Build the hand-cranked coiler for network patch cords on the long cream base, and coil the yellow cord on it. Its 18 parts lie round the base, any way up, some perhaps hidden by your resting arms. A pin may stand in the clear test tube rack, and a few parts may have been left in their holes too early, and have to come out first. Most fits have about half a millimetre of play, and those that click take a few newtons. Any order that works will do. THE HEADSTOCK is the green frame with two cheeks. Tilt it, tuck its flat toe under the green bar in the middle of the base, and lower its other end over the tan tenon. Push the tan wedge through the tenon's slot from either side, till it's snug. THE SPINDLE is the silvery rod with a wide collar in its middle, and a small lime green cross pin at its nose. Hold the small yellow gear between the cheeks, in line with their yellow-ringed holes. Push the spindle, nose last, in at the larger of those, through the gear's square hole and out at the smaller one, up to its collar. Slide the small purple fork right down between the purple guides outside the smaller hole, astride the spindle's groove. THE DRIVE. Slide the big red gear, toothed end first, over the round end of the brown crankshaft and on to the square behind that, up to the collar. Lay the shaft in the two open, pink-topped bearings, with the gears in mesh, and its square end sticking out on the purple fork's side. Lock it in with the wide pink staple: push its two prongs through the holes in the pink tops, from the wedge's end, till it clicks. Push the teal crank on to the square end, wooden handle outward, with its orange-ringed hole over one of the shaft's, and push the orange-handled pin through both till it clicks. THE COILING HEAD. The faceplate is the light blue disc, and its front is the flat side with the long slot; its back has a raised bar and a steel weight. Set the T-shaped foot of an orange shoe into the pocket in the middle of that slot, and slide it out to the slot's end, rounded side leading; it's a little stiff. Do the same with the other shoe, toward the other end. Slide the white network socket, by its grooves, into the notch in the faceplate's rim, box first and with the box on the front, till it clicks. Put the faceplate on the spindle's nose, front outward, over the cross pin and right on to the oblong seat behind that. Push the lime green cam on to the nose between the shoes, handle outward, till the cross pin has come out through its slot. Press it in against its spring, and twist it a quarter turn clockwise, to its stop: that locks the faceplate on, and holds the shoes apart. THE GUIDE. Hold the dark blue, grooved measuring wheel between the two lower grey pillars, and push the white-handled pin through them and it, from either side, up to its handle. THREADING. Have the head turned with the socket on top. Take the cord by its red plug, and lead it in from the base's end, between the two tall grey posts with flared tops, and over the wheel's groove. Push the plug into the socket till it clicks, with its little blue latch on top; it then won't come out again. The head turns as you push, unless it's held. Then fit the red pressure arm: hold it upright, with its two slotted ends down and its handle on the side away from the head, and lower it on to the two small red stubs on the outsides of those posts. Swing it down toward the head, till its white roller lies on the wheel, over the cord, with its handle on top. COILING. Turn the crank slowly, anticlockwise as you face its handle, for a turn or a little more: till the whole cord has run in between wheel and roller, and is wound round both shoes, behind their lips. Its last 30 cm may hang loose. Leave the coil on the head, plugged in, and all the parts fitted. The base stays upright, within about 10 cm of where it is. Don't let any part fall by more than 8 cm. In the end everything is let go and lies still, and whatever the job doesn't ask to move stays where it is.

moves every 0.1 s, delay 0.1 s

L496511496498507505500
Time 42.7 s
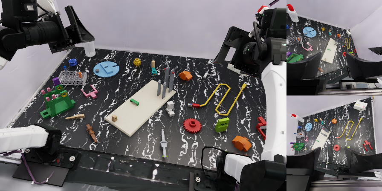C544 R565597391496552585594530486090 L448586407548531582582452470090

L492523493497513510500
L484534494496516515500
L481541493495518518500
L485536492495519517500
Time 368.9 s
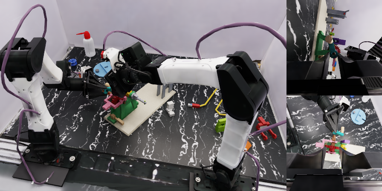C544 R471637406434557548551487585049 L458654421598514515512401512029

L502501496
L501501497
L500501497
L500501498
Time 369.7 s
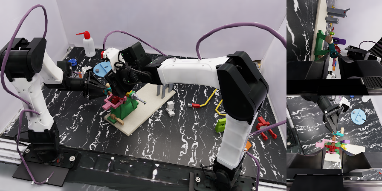C544 R471637406434557548551487585049 L459654420598514514513402512029

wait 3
L502500499
L504500498500501501490
L505500497500502501490
L505499498
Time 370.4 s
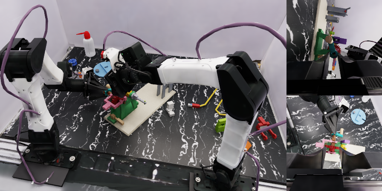C544 R471637406434557548551487585049 L459654419598514513513402512029

L505500499501502500490
L505499498
L504500499
L503500499
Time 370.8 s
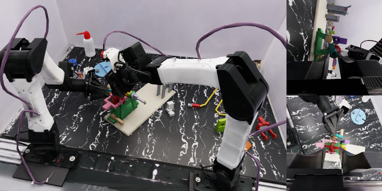C544 R471637406434557548551487585049 L461654418598515511513402511029

hold
hold
hold
L503498502501499500490
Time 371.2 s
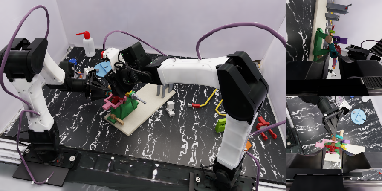C544 R471637406434557548551487585049 L461654418598515511513402511029

L506497502502498500490
L506498499501498500490
L506499499500498500490
L504499498
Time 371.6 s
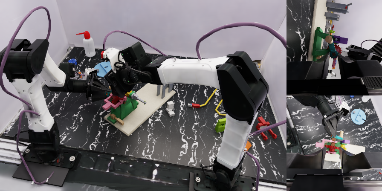C544 R471637406434557548551487585049 L462654417598514511513402512029

L504500496498499500490
L503500497
L503500498
L503500498
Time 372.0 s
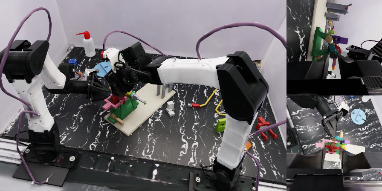C544 R471637406434557548551487585049 L463654417598514513513402513029

L503501498
L502501498
L502501498
L502501498
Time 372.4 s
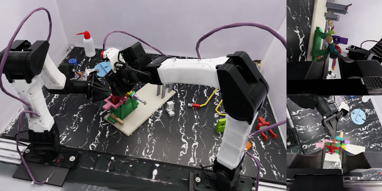C544 R471637406434557548551487585049 L463654417598514513513402513029

L502501498
L502501498
L502501498
L501501498
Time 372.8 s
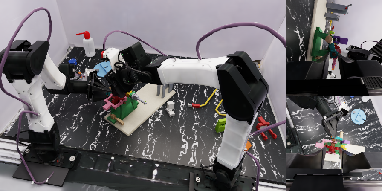C544 R471637406434557548551487585049 L463654417598514513513402513029

L501501498
L501501498
L501501500499500500522
L500500501500500500522
L500500501500500500521
L496499506
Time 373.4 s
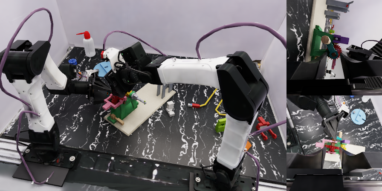C544 R471637406434557548551487585049 L465654414598514509513402513050

L493499508501497500500
L493499508501497500500
L493499508501497500500
L493499509502497500500
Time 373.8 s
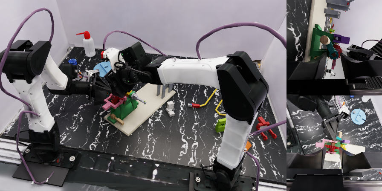C544 R471637406434557548551487585049 L465654414598515509513402514050

L493499508502497500500
L494499508502497500500
L497499506
L499499503
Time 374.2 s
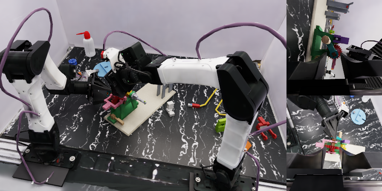C544 R471637406434557548551487585049 L464654416598515512513402514050

L500499503
L500499503
L500499503
L500499503
L500499503
L500499502
hold
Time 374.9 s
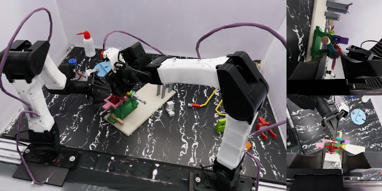C544 R471637406434557548551487585049 L464654416598514512513402513050

hold
hold
L488498495497501500500
L475495489495501500500
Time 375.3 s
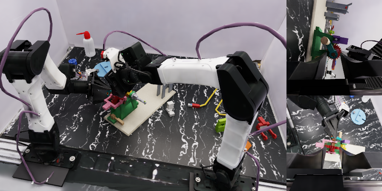C544 R471637406434557548551487585049 L464654416598514512513402512050

L468496494497502507500
L469497496500504512500
L481503503503507518500
L487511510505507522500
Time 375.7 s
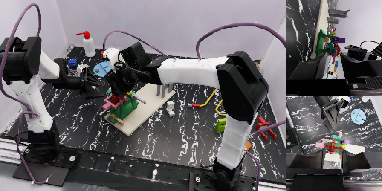C544 R471637406434557548551487585049 L454651422596521516521402505050

L489519513505508526500
L490524511504508526500
L489522511504509526500
L489519512504510526500
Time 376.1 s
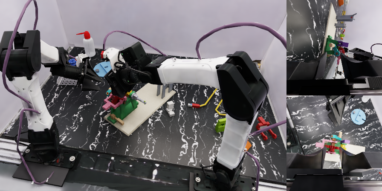C544 R471637406434557548551487585049 L449654433589542516543410492050

L489516510504511526500
L488515508504511525500
L486514506503512525500
L484512506502512525500
